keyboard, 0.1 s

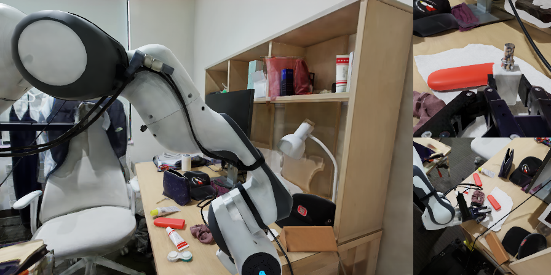R 129 377 635, 8 29 95, 100 -1 -8, 30. Camera 426, 0 14 99, 100 -2 0

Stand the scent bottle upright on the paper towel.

> f3 x30
